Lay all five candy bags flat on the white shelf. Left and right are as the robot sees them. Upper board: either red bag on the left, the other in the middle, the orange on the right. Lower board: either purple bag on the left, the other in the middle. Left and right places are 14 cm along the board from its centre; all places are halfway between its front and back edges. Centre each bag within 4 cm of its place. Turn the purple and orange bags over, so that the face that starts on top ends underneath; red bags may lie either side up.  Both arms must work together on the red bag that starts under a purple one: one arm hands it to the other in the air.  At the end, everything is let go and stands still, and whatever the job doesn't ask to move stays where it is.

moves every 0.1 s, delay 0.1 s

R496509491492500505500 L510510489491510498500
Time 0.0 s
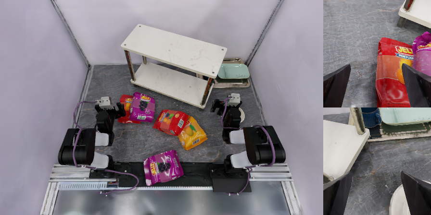C560 R578717383506515599600505493085 L425720381497518598599489505085

R493519482484501510500 L520519479481519497500
R487513472481502520500 L527511469478528495500
R482505466482504527500 L531499464479533493500
R470499461484505537460 L533491458480536491467
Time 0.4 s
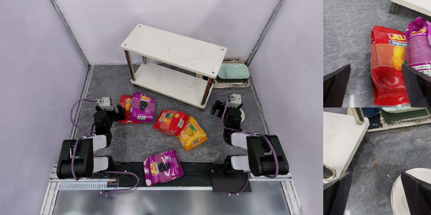C560 R577719378506525597599514491085 L428722376511529595599486493085

R460498458484506544460 L536490450479538490467
R449500455482507550466 L540495440476539488476
R442499454480508554493 L542497434475540487500
R439499454477508553484 L544504426472539484500
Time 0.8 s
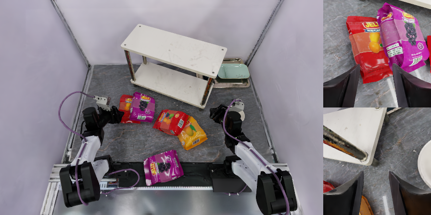C560 R564715367494534594586550488043 L435715366540540583591477467053

R441498455474508552487 L545508421470539482500
R447504458473508546491 L545514415466537480488
R451508460473508541500 L544515412463537480488
R460513466477507532500 L540518410461536481490
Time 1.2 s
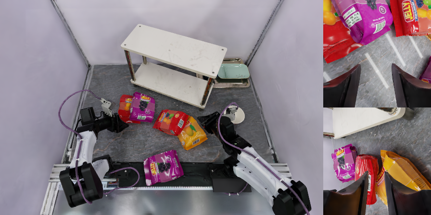C560 R543714352473547584555579474028 L445718348568552552573455449046

R467514471481506525500 L537517410461537483500
R479515480486505515500 L533515412463538484500
R487519483489503508500 L529514417466538485500
R496516491493503503500 L523512428470532486500
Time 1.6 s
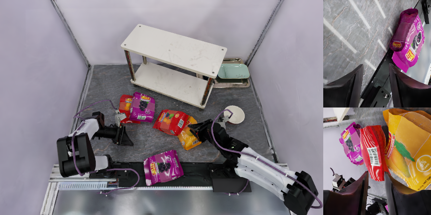C560 R531717342460553575535584459028 L454728324585553501547425453041

R501510497496503501500 L518511436473528489500
R503504501499503500500 L513505449477520492500
R503503502 L510500461481514494500
R503503502 L506496477487507496500
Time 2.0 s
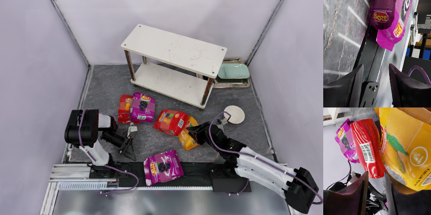C560 R530719340459556572533583455028 L459734306583541462528410465041

R503503502 L505493487492503496500
R503503501 L504492493495500497500
R502503501 L504491495496499497500
R501502500 L504491495496499497500
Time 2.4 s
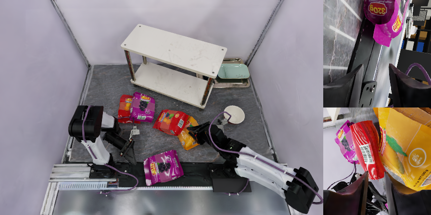C560 R530720341460556573533583455028 L460735302581538456526409469041

L504491495496499497500
L503491495496499497500
L502492495496499498500
L501493496496499499500
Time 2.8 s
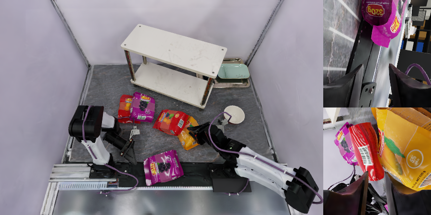C560 R531720341461556573533582454028 L460734302582536456524408469041

L501495497497500500500
L500498499
hold
hold
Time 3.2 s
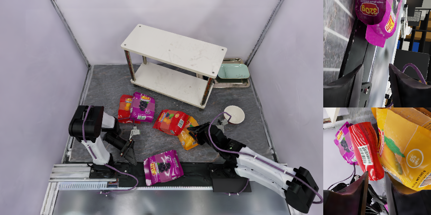C560 R531720341461556573533582454028 L461732301583534455523407472041

hold
hold
R494497505502502503500 L500507502501500500490
R488495509503503505500 L501513503502500500490
R483497513503503505500 L502515501500500500493
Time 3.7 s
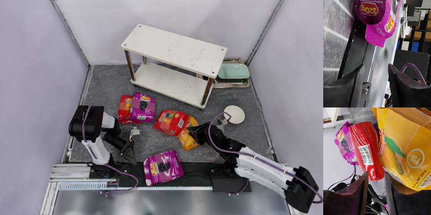C560 R530720341461556573533583455028 L461732301583534455523407473035

R481499516503502504500 L502516500500500500500
R482500519503502504500 L502512499
R482499519504501504500 L502508500
R485500517503501502500 L511507505502497501500
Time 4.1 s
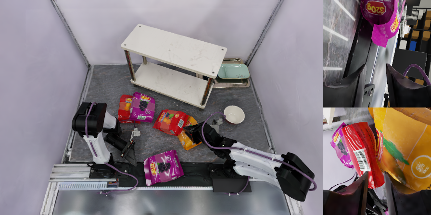C560 R526725344463558572533581452028 L461735300582532453523406475032

R487500515502501501500 L520507509501494501500
R492498512 L528507509501494501500
R496498508 L533506510502494500500
R499497505 L535504511503494499500
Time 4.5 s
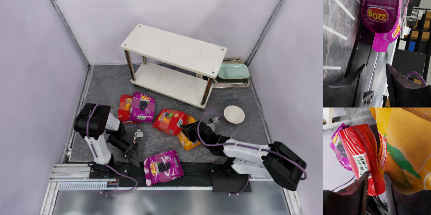C560 R522727347462557573532582453028 L465737299582534453525406477032

R500497504 L536502510503495498500
R499496506500500499472 L530501505503497497500
R497494508500500499472 L525500500503499497500
R495491510499500498482 L518499503503498497500
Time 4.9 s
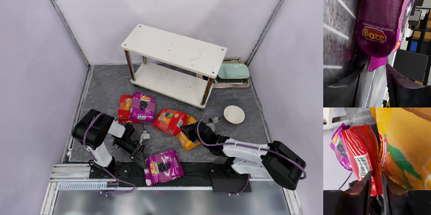C560 R521726347461555574531583454012 L473738297580536452527407475032

R497498507496499495495 L513498506503498497500
R496494511495499494500 L510497511504497496500
R494489515495499494500 L508498510504498495500
R494482515495499494500 L510495508503497496469
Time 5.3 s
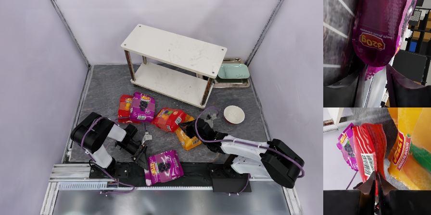C560 R518722351462555574531583454004 L475738296580536452528407477032

R496478514495499495497 L513493506502497497469
R502473506495499495498 L513488502500497498480
R506469501496499496499 L510491502502498502494
R504463501500499500499 L510482498501497504495
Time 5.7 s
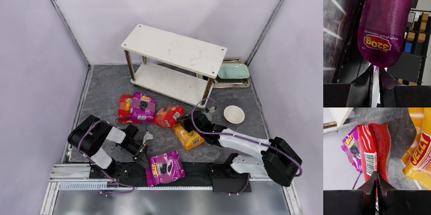C560 R516715355464559572534580451002 L478735295582532452526405481006

R502457502503499504499 L511474495500496505500
R499463504504499505499 L511468490501497505496
R496466506505499506499 L509469488500498506500
R493468508506499508499 L505478490498497507500
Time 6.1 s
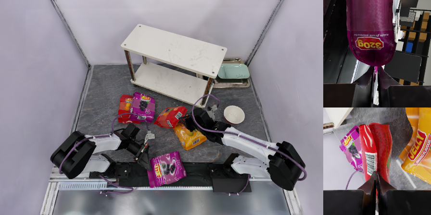C560 R519712354467563570538577449002 L481725292582533453525406477003

R493468508506499508499 L501478493497498505500
R493468508506499508499 L500476498498499500500
R492468508506499508499 L500474500501501497499
R492469508507499508499 L502473502503502495499
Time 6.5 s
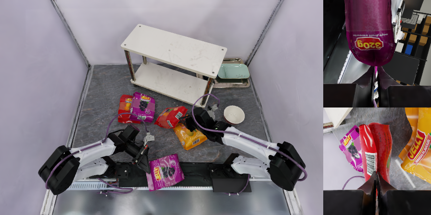C560 R519711354467564570538577448002 L479721288579539453534408481002

R491472508507500508499 L504475505504502493499
R493479507505500507499 L506477507506502491499
R495488506504500505499 L507479509507502490500
R496494504502500503499 L509478510508501489500
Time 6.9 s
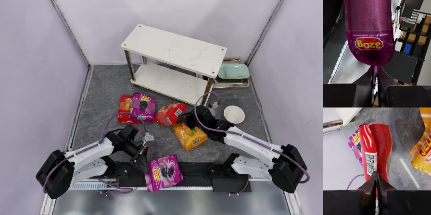C560 R518705355463559572535580452002 L478718287578540452536408483002

R497497503 L510477511509501488500
R498499501 L511476512510501487500
L511478512509501488500
L510480512508501489500
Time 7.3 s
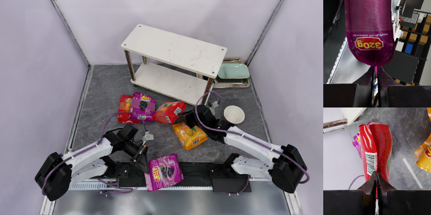C560 R517703356462557573533582453002 L479716288579540453534408480002

R500502500 L509482510507501489500
R500502500 L509483510507501490500
R500502500 L509484510507501490500
R500502500 L509484510507501490500
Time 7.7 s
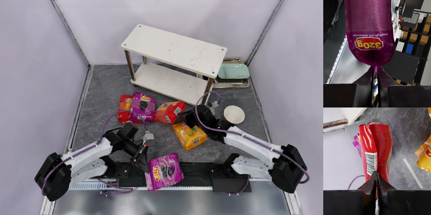C560 R517703356462557573533582453002 L479715288579539453534408479002

R500502500 L508485509506501490500
R500502500 L506488507505501491500
L504492503503501493500
L502494500501502495500
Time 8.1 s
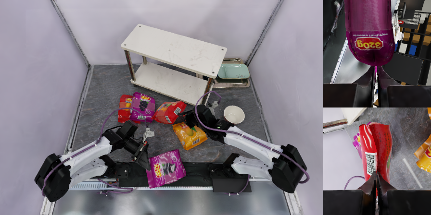C560 R517704356462557573533582453002 L481713291581538456529408474002

L501495498500502497500
L500497498
hold
hold
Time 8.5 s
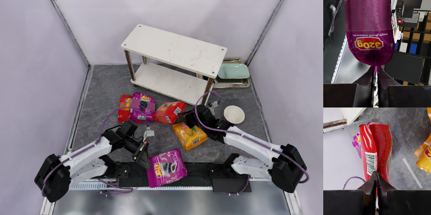C560 R517704356462557573533582453002 L481711291582535455525407473002

hold
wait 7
R504502495498496491499
R507504490496491483499
R509496486496484472499
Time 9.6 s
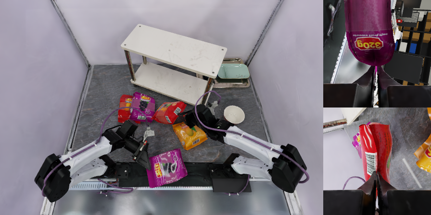C560 R517703356462558572535581453002 L481711291582535455525407473002

R511492483495478464499
R512483481494469456499
R512477479494462451499
R512476477495454447499
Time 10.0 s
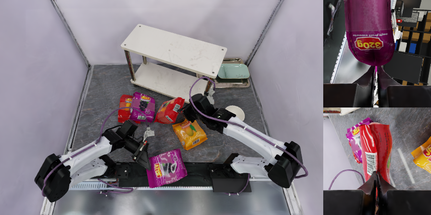C560 R516692356465566567562569464002 L481711291582535455525407474002

R514478474495449446499
R514484472497443445499
R513487469498439445499
R511489470503436447499
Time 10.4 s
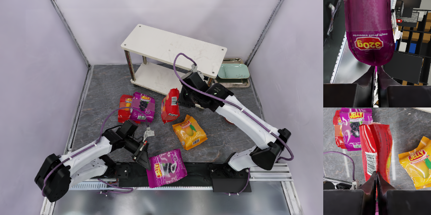C560 R512675357467575557592539502002 L481711291582535455525407474002

R510488472507435449499
R507485476515435453499
R504481481521436456499
R498472486531440459499
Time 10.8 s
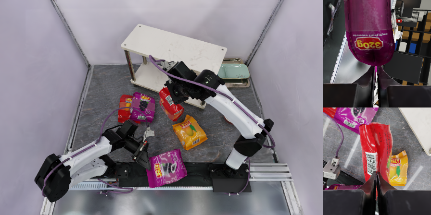C560 R506665354464579549582501558002 L481711291582535455525407474002

R494464493540444463499
R488450499550452467499
R484438504557458472499
R483421512563469479499
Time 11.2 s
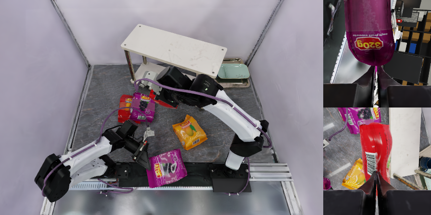C560 R498654350454571554535459584002 L481711291582535455525407474002

R486407518567477486499
R497412531563491488499
R504423541558502489499
R510444557549514490499
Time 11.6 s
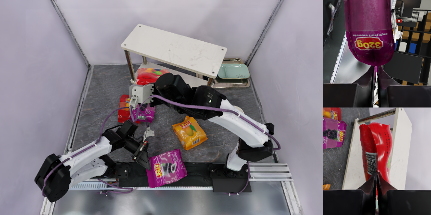C560 R489633353442540571509417555002 L481711291582535455525407474002

R514463567541522490499
R523483580532528492499
R527496587526532493499
R524514585519531493499
